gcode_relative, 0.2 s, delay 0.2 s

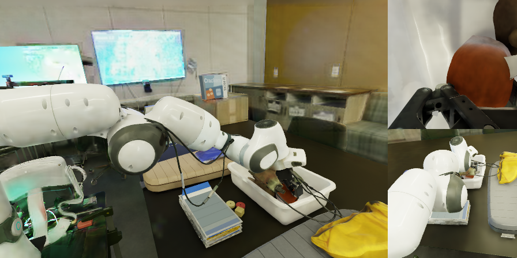R 874 21 50, 40 1 -92, 5 100 3, 63. Camera 299 -452 546, 34 89 -29, 92 -38 -7

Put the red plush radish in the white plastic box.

G91 G1 X-8.0 Y0.4 Z31.7 A0.0 B0.0 C0.0 S81.9
